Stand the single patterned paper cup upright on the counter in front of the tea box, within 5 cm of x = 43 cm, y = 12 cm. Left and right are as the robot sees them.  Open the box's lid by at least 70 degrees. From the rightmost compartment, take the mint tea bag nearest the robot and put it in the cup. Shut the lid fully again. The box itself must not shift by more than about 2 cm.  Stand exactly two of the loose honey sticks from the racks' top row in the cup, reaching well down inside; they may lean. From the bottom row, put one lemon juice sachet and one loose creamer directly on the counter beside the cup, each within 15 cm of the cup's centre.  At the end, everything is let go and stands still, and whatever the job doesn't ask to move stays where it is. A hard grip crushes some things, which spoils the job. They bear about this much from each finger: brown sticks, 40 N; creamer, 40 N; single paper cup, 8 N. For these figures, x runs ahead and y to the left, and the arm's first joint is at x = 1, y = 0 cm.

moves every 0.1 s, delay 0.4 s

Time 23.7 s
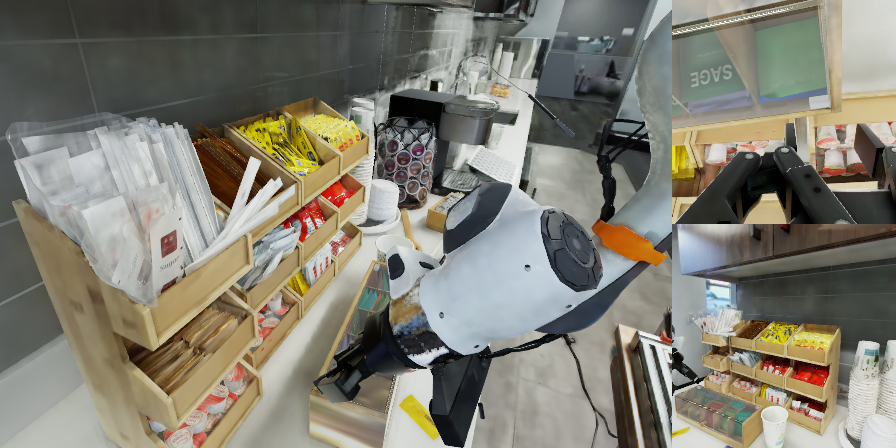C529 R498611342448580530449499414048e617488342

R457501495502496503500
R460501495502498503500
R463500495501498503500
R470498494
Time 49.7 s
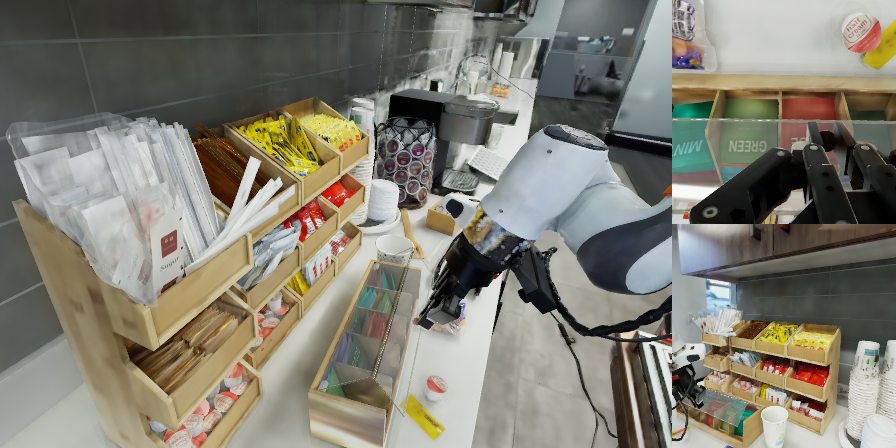C529 R539612372467594511469501405016e645479351

R473467505493499483490
R472471505493499482490
R468475506494499481490
R465478507494499481490
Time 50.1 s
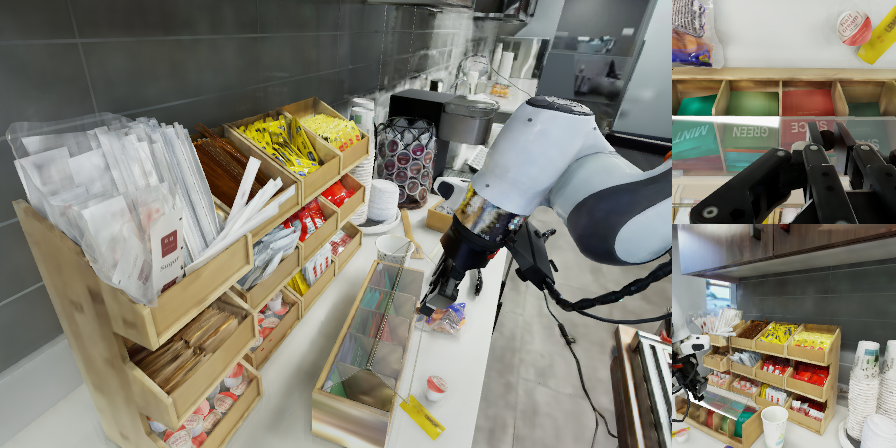C529 R538606373476597509468501405016e648478352

R463481508494499480490
R462483508494499480490
R464487508496500483490
R466491507497500486490
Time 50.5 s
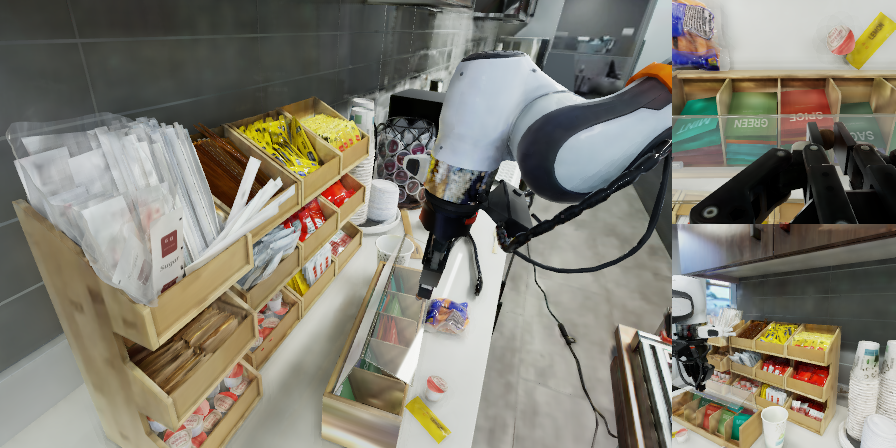C529 R536598374496600500468499405016e643479351

R469493507498500489490
R473495506498500491490
R475496506499500492490
R478497505499500494490
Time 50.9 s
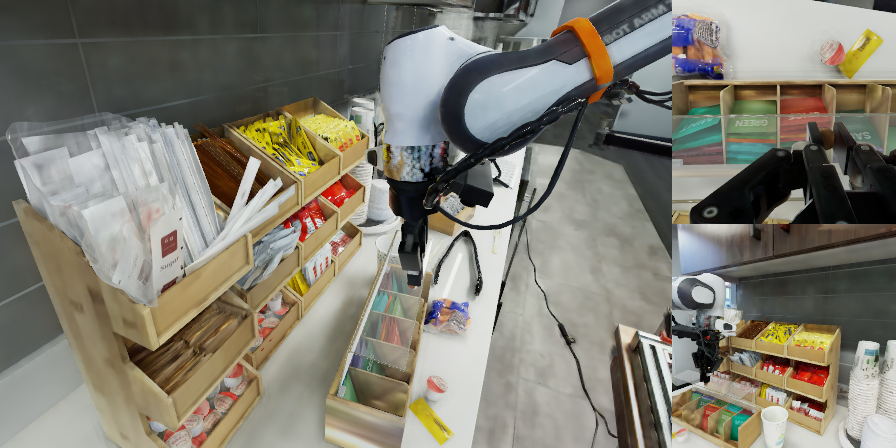C529 R532593375516599493468499405015e630482350

R480499504500500496490
R482500503
R484500503
R486501502
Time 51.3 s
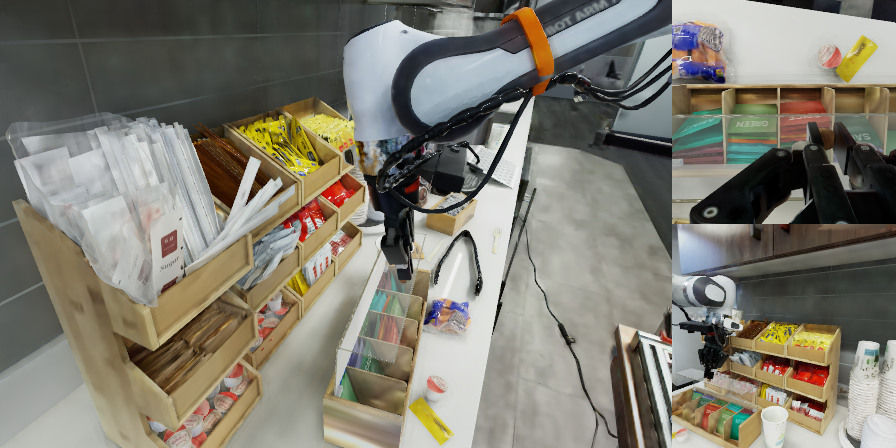C529 R529592376525596491468499405015e620486349

R486501502
R487501502
R490501501
R493501501
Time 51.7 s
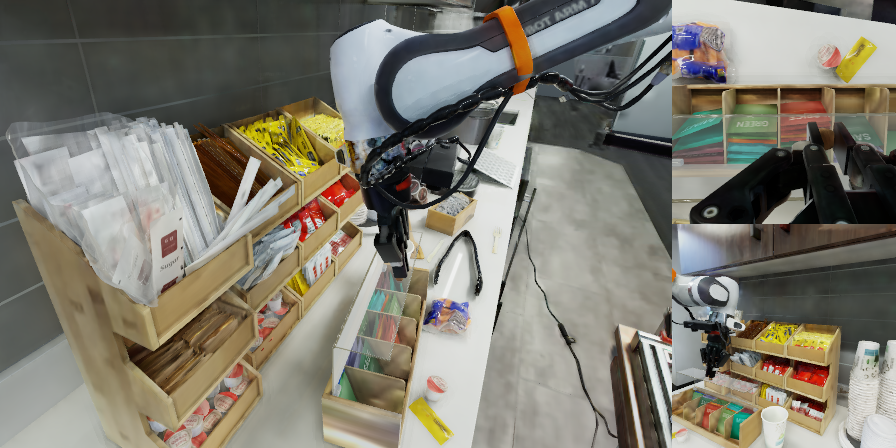C529 R527591376528596490469499405015e617488349

R495501500
R497501500
hold
hold
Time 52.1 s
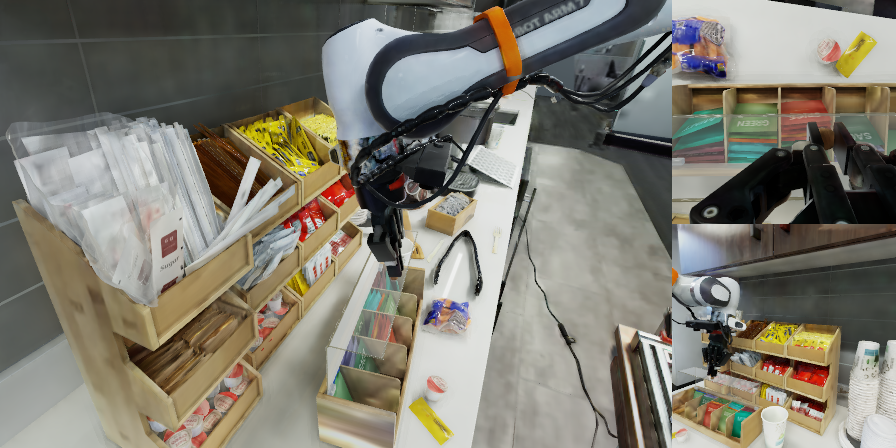C529 R525591377528596491469500405015e615489349

hold
hold
R501501500500500500540
R501501500500500500540
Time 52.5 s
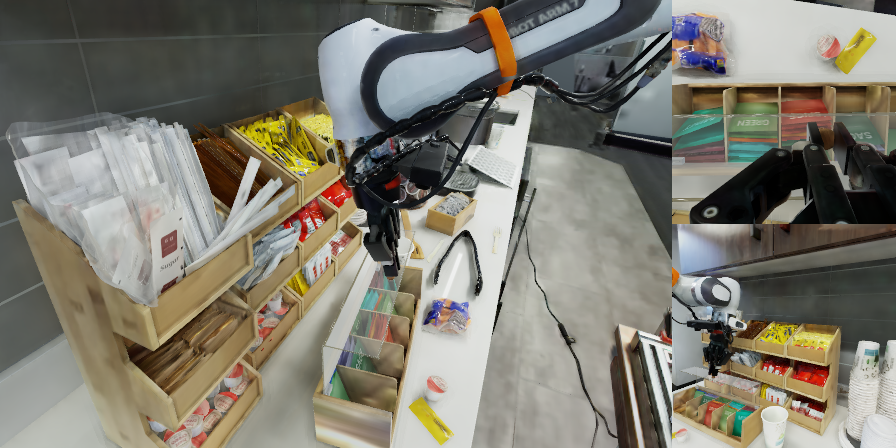C529 R524591377528596491469500405015e614489349

R501500500500500500540
R502500500500500500540
R507492504500498501540
R511483509500497502540
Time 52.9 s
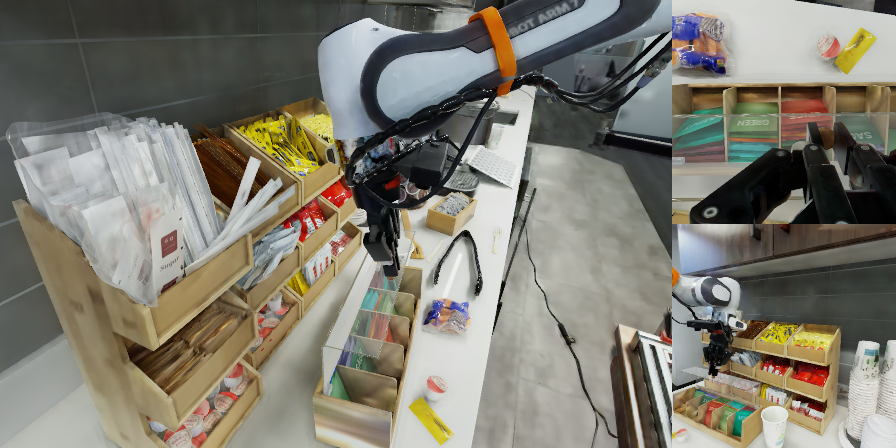C529 R523591377528596491469500405020e614489349

R517483522500493505535
R524485534501488508526
R530490542501485509516
R528496532501488508507
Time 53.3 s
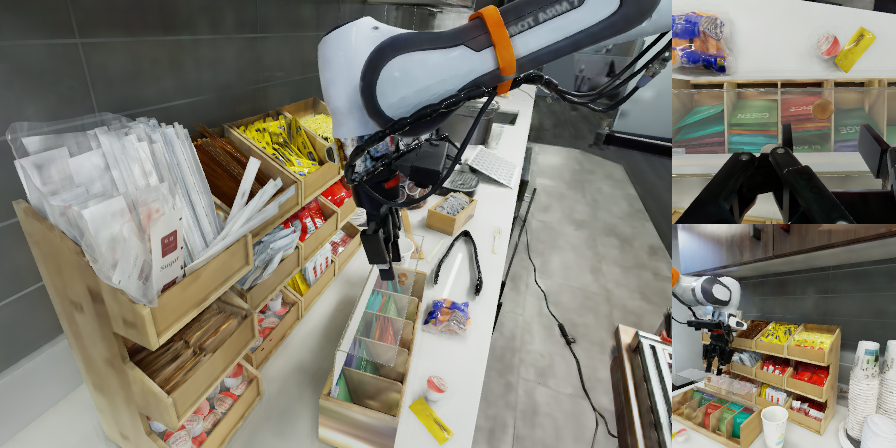C529 R523591377527596491469500405057e614489349

R529498530501487508500
R529500531502485509500
R530500535502483510500
R526500526501487508500
